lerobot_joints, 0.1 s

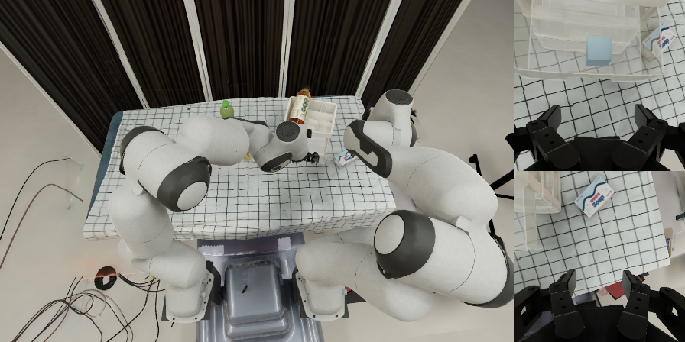R joints 14 -30 -38 -150 -23 129 -36, 382 -417 268, 10 -3 -99, -27 -96 0, 53. L joints -23 10 -24 -133 19 164 -94, 414 -200 197, 29 -26 -92, -26 -95 19, 85. Camera -192 -31 1112, 52 1 -85, -1 -100 -2
{"right_j1.pos": 14.2, "right_j2.pos": -30.4, "right_j3.pos": -37.8, "right_j4.pos": -149.9, "right_j5.pos": -22.9, "right_j6.pos": 128.9, "right_j7.pos": -36.1, "right_grip.pos": 63, "left_j1.pos": -22.7, "left_j2.pos": 10.1, "left_j3.pos": -23.6, "left_j4.pos": -132.6, "left_j5.pos": 19.3, "left_j6.pos": 164.1, "left_j7.pos": -94.3, "left_grip.pos": 100}

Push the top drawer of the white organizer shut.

{"right_j1.pos": 14.2, "right_j2.pos": -30.4, "right_j3.pos": -37.8, "right_j4.pos": -149.9, "right_j5.pos": -22.9, "right_j6.pos": 128.9, "right_j7.pos": -36.1, "right_grip.pos": 63, "left_j1.pos": -29.1, "left_j2.pos": 12.8, "left_j3.pos": -14.4, "left_j4.pos": -134.6, "left_j5.pos": 32.8, "left_j6.pos": 173.7, "left_j7.pos": -106.5, "left_grip.pos": 100}
